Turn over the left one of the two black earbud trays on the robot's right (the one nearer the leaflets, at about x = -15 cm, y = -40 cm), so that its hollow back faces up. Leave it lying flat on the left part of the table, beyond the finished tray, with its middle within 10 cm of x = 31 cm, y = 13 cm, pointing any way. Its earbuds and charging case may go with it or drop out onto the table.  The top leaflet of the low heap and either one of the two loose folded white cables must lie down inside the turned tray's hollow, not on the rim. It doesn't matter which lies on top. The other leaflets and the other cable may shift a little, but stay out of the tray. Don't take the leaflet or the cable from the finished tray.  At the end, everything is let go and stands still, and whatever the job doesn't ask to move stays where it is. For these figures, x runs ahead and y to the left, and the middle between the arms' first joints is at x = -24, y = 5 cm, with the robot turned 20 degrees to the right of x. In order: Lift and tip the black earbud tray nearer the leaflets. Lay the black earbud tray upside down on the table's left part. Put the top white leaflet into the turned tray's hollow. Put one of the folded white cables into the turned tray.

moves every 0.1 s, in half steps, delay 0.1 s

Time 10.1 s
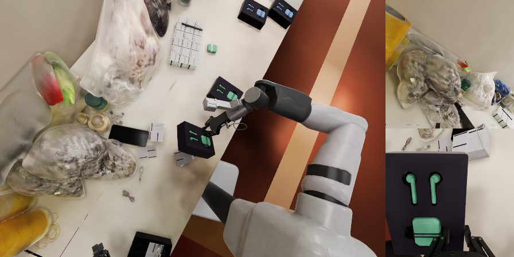C576 R547668260447575459499547588024e657603261 L453647165457519588559432543035e560648094

R457492450487500509490e482510518 L516494501514510488500e490490476
R451490442485498510490e477510521 L518498500513512487500
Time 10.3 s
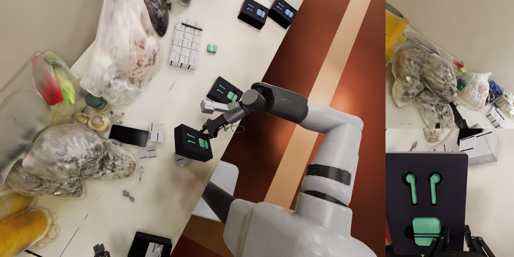C576 R543667255445571456498552586024e655604262 L455646165461516591558428537035e560647093

R469494460491498504490 L513500500509508491500
R464492460491498504490 L510496502509508491500
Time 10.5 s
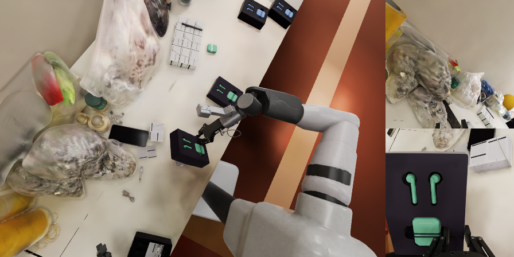C576 R540667250444568453497555584024e653605264 L456646166465514593557424533035e559647092

R457492450487498506490 L515492504514510488500
R451492442484498508490 L516492501516510487500e491488473
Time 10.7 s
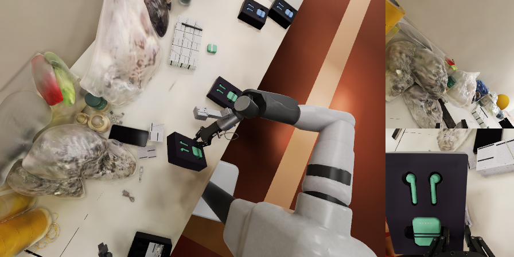C576 R536666245443565450496559581024e651608265 L458645166469510595555420526035e558646090

R465492462489498505490 L512498501509508491500e493486468
R465494462491500504490e477510516 L513506500506508490500
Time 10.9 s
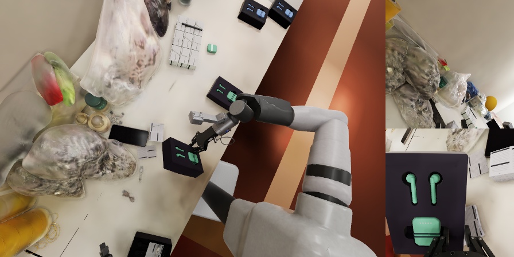C576 R532666240442561446494562578024e648610266 L460644166472507596552418521035e558645089

R458496452487500506490e470518515 L517496503513510489500
R454496440485498505490 L519494502516510487500
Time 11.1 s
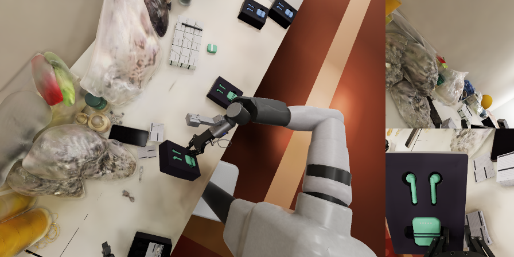C576 R528666235441558444493565575024e646612268 L462643167476503597550415515035e557645087

R466496463489500505490 L512496501509508491500e491486473
R463492462489500505490 L513496503509508491500e488482468
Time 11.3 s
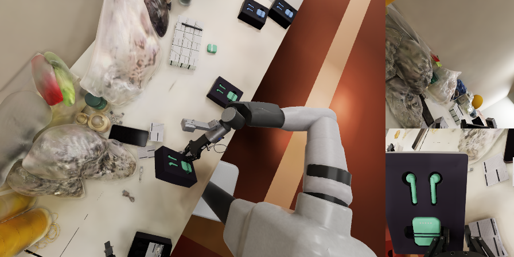C576 R524665231440555441492568572024e643615268 L463642167479499598547412509035e556644086

R458496452487500504490 L517498503513510489500
R451494442483500506490 L521498505516512487500
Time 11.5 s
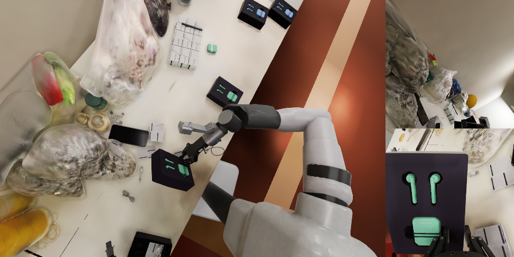C576 R521665226440552439491571569024e640618268 L465642167482495598544410504035e555643084

R465494462489502505490 L513498503509508491500
R465494462489502505490 L513496503509508491500e489484474
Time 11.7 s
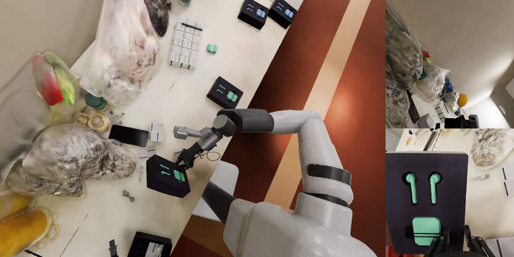C576 R517665222439548437490574566024e637622267 L466642168485492599541409499035e555642083

R457494450485500505490 L520492504514510488500e487480470
R453494441480500505490 L525500505512512487500
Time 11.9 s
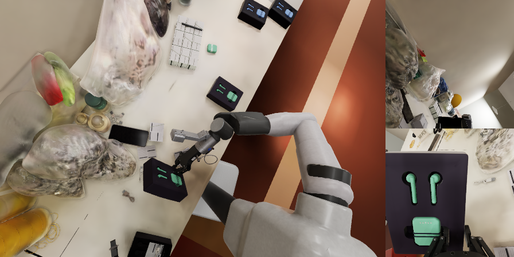C576 R513665216438544435489577563024e634626265 L468640168488487598537407492035e554641081

R464494460487502504490 L516500505509508491500
R464496460487502504490 L514496506511508490500
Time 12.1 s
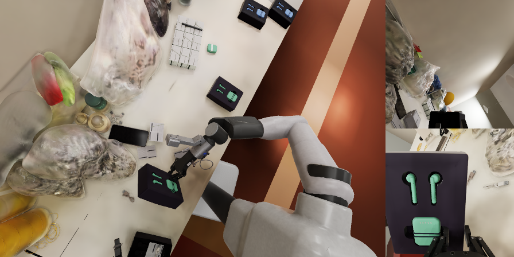C576 R509665212437539433488580558024e631630263 L470640169491484598533407488035e553640080

R458496452483502506490 L521492507514510488500e487486482
R454496440481502507490 L525492510516512487500e485482479
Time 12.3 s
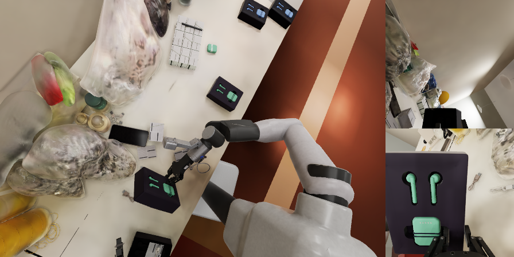C576 R506665207436535431487583554024e628634260 L472638169493478597529406480035e552639079

R468496458487502504490e475534463 L519502506507510492500
R468496458485502505490e474532462 L516498510505506493500
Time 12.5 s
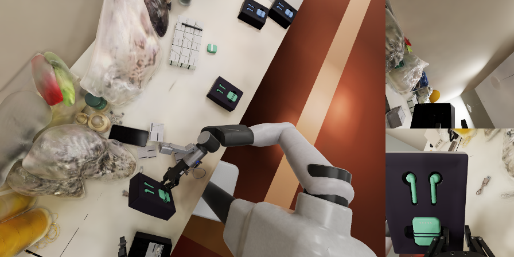C576 R502664202435530430486586550024e625638256 L474639170496475597525406477035e551638078

R460498451480504505490 L521494512507506492500
R457498441479502506490 L527494518510506493500e496490487
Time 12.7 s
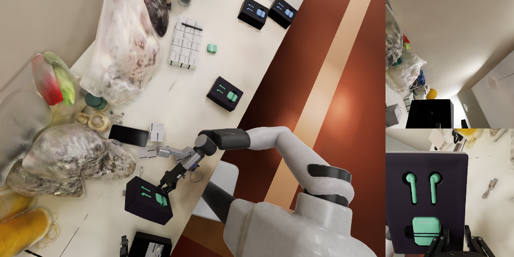C576 R498664197434524429485588544024e622641252 L476638171497473596522406474035e551638078

R470498457487502504490 L520496513508504494500e490484480
R474498466487502502490 L521502516
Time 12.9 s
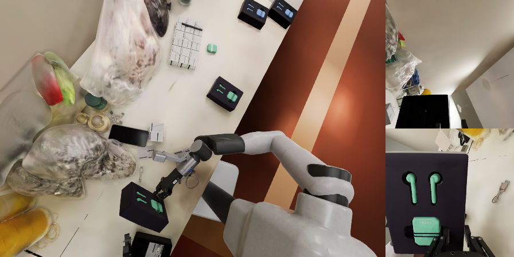C576 R495664192433519428483590539024e619644249 L478637173498470595519406470035e551637076

R475498468486502503490 L519498520
R477498467487502504490 L519498520
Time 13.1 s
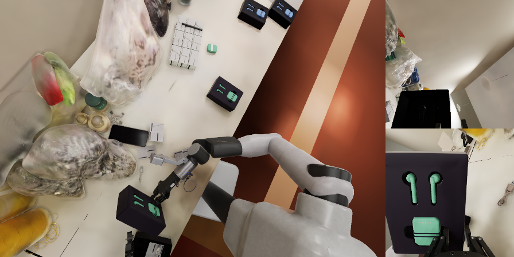C576 R493664189433515428482592535024e617645246 L480637174498470595519406471035e551637076

R482500473488502504490 L517498516e500494491
R485500479490502503490 L513498513e496490488
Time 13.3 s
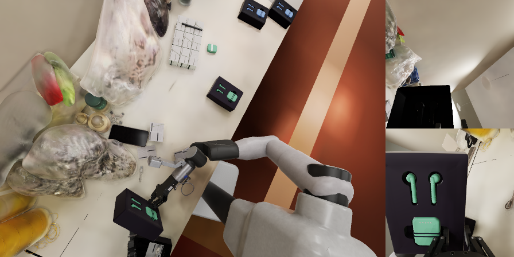C576 R491664186432511427481593531024e615647244 L481636176498469595519407470035e552637075

R490500489 L510502506
R496498497 L508500507
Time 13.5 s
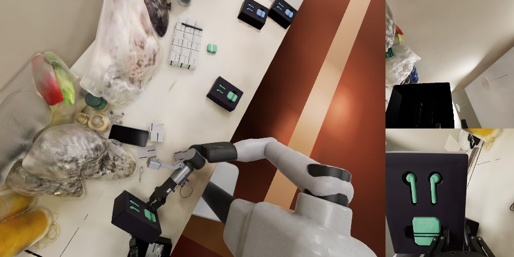C576 R490664184432509427481594529024e615647243 L482637177498469595519406470035e552636075

L509500509
L513498512
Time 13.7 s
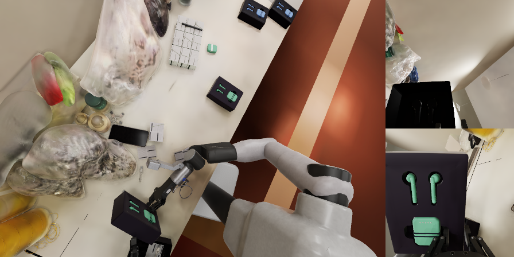C576 R490664184432509427481594529024e614647243 L483637178498470595519406471035e552636075

L513498512
L513498512e498496496
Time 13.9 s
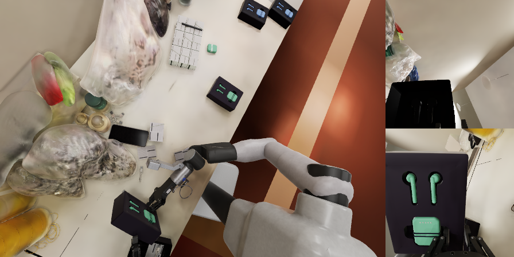C576 R490664184432509427481594529024e614647243 L484636179498470595519406471035e553636074

L509500509e496496496
L507502505
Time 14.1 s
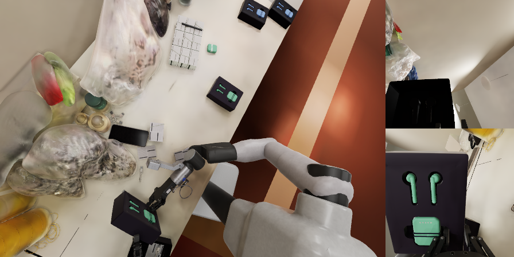C576 R490664184432509427481594529024e614647243 L485636180498469595519406470035e553636074

hold
hold
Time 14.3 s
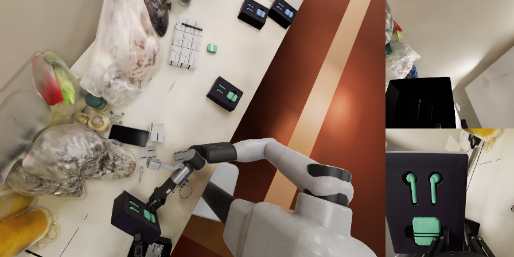C576 R490664184432509428481594529024e614647243 L486636180498470595519406470035e553636074

hold
hold
L500500500500500500464
